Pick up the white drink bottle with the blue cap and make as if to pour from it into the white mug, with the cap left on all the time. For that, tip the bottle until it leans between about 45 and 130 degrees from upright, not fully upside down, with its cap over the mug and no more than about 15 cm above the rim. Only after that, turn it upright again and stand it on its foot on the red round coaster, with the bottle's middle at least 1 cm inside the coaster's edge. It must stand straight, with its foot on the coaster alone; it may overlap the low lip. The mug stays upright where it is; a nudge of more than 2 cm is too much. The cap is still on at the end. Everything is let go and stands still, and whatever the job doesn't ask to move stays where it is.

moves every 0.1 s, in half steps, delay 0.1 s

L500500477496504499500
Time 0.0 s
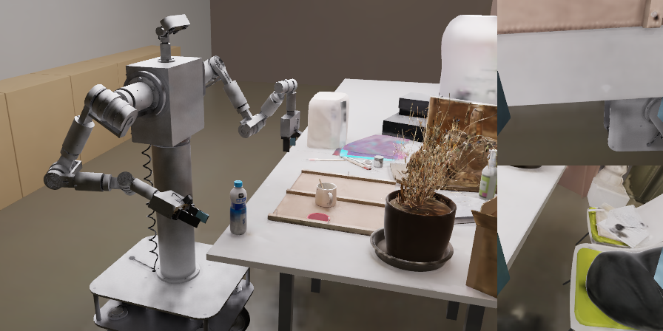C520 R461681597587536468478470407082e335657634 L546681782499600502462501407082e509655800

R501496503 L504498453491508495500
R501496503 L501498420481516487500
L495498392472524484500
L485498385465534479500
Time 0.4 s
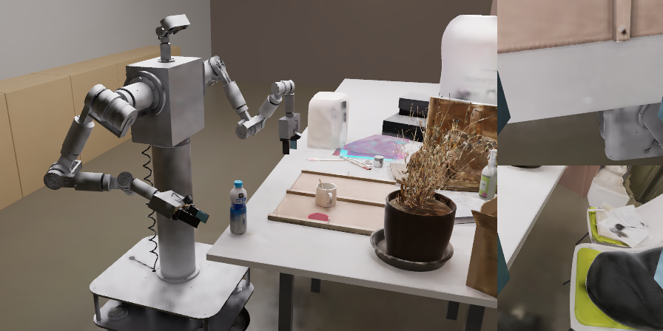C520 R461681597587536468478470407082e335657634 L546681769505600492454495411082e506657796

L481496385458540475500
L473498395455540476500
L470498405455540476500
L465498413456542474500
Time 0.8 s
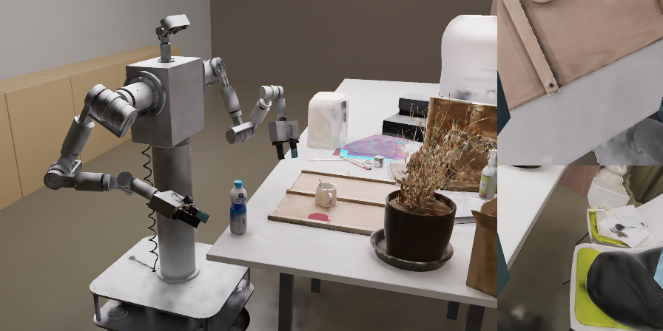C520 R461681597587536468478470407082e335657634 L541681745515590458428481433082e495663793

L461498423456542474500
L451496415451540476500e380502390
L450496419451540476500e420518487
L449498427454540475500
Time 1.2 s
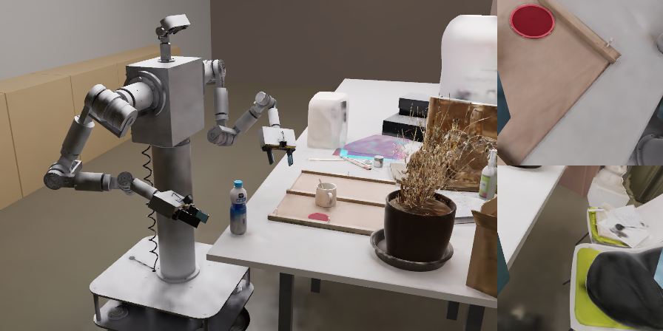C520 R461681597587536468478470407082e335657634 L532680727511567426407480468082e473668778

L444504436458540475500
L433500430457538477500e465528564
L427500425457538477500e477524566
L418508427476524485500
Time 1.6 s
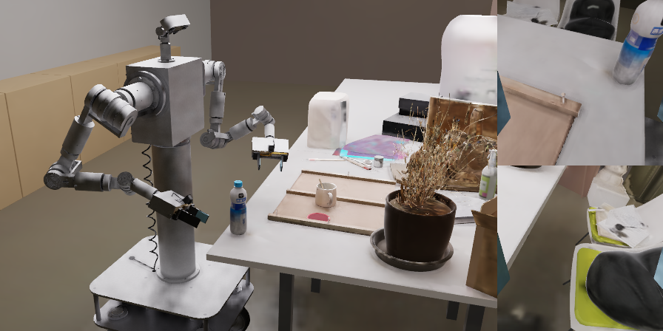C520 R461681597587536468478470407082e335657634 L518679710495536407400494503082e463673787

L416506424491508495500
L415498421e440502485
L418500425e446502498
L436504446
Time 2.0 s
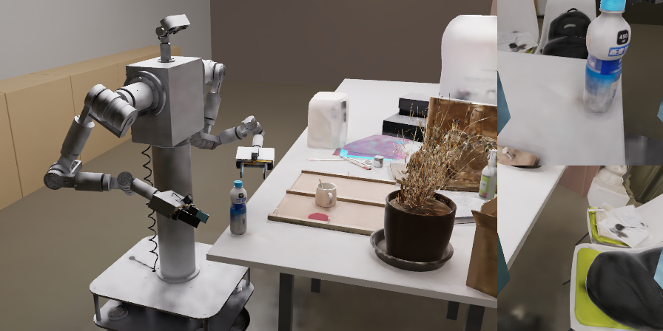C520 R461681597587536468478470407082e335657634 L500680693489530405401499511082e452674786

L457500459
L483500481e495502507
L497498497e508506513
L504500501
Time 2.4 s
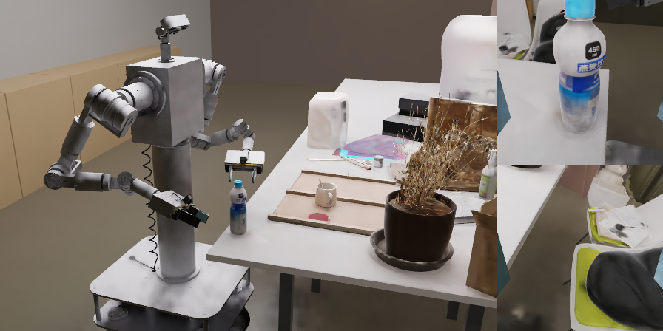C520 R461681597587536468478470407082e335657634 L492681686488529405401498512082e446674785

L506498500
L506498502
L506498502
L504498499
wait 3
L498506480
L496512458
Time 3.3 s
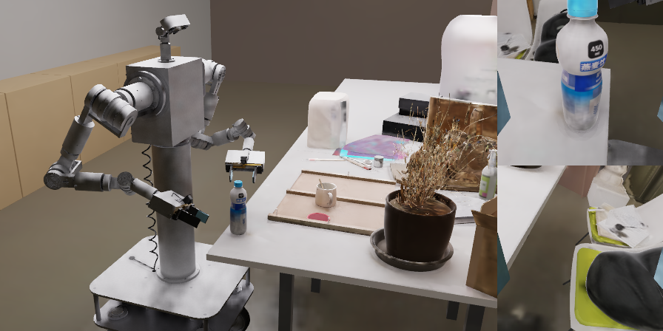C520 R461681597587536468478470407082e335657634 L492681686489530405401499511082e447674786

L491516435e525500490
L490520420e537500490
L489524424
L491520429
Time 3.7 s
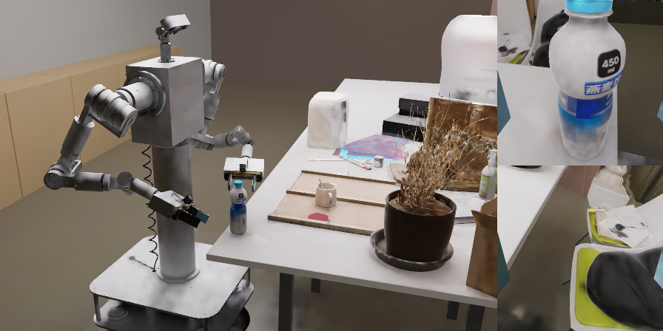C520 R461681597587536468478470407082e335657634 L491685672490529405401499511082e452674783

L494512445e539496491
L494510462e537498498
L497508473
L497506478
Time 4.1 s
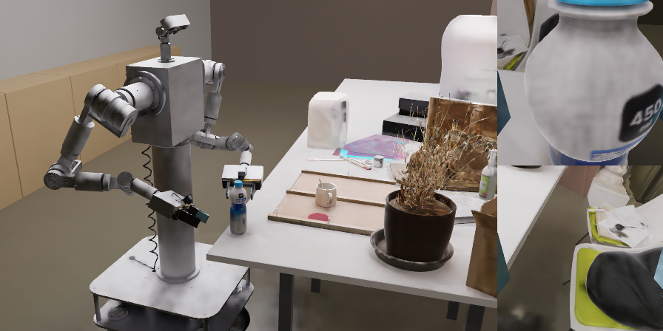C520 R461681597587536468478470407082e335657634 L490688661490530405401499511082e458673780

L500502487e520500503
Le520502509
hold
hold
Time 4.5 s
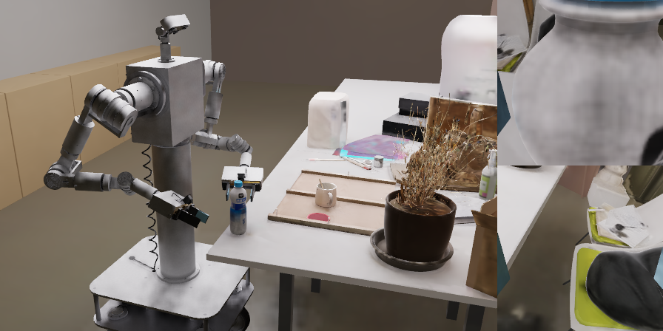C520 R461681597587536468478470407082e335657634 L490688659490530405401499511082e461672780

hold
L500500500500500500493
L500500500500500500493
L500500500500500500485
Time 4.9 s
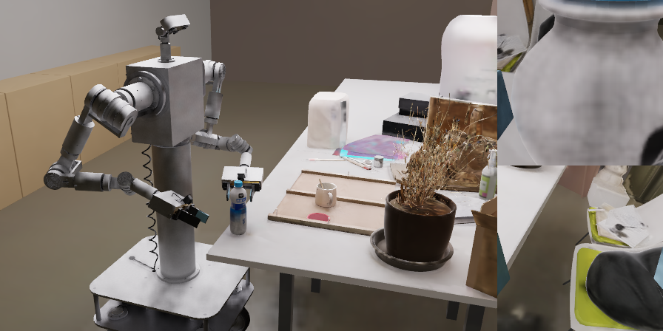C520 R461681597587536468478470407082e335657634 L490688659490530405401499511078e461672780

L500500500500500500485
L500500500500500500485
L500500500500500500485
L500500500500500500485
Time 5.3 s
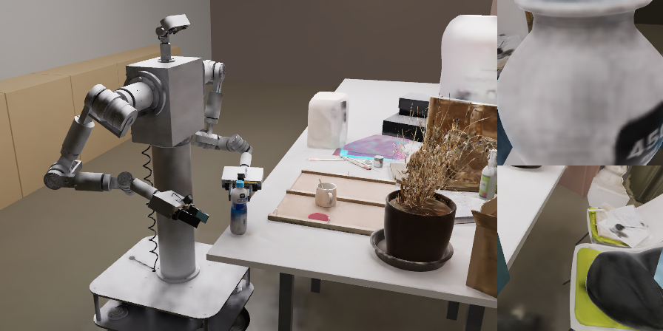C520 R461681597587536468478470407082e335657634 L490688659490530405401499511060e461672780

L500500500500500500485
L500500500500500500493
L500500500500500500493
L499480502500500500493
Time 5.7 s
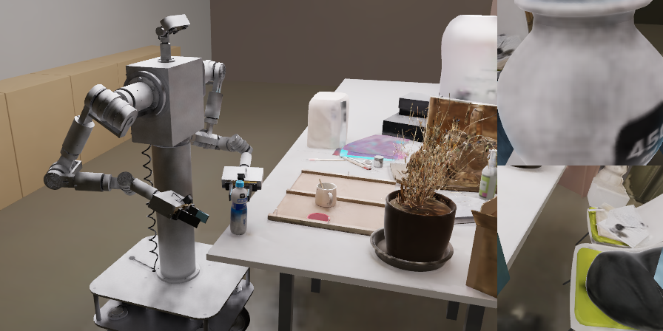C520 R461681597587536468478470407082e335657634 L490688659490530405401499511060e461672780

L501460503
L509438505e532500507
L516422510e549498511
L524440517
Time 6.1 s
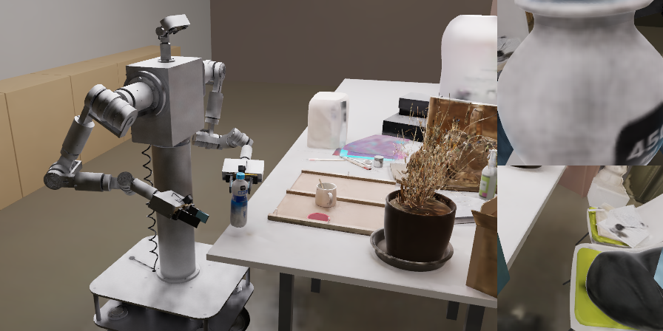C520 R461681597587536468478470407082e335657634 L491679660489530405401498511060e464672780

L528460518
L518484510e535498514
L506494502e523500512
hold
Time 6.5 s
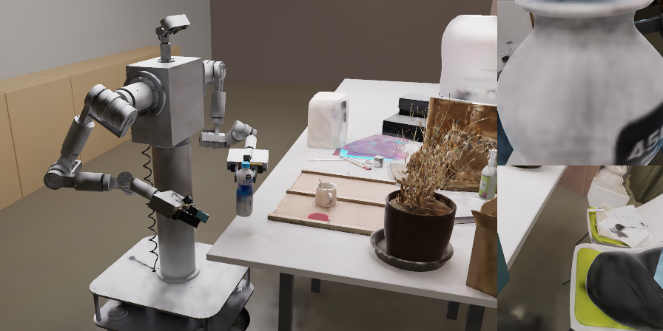C520 R461681597587536468478470407082e335657634 L495671663490530405401499511060e471672782

hold
hold
L519500513
L539500527
L568502547501498498490e574492556
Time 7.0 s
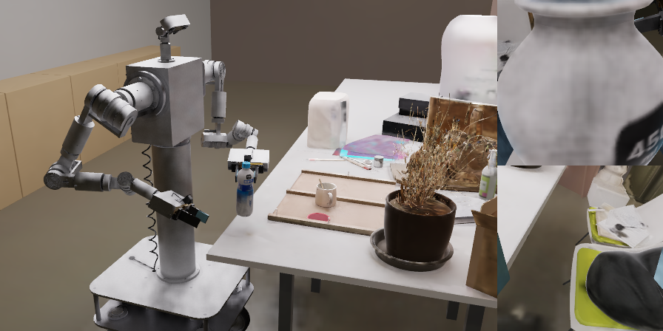C520 R461681597587536468478470407082e335657634 L498672665489530405401499511060e476671787

L589500561501496498490e586488570
L599502569503492499490
L601500569500490500490
L601502569499486502490
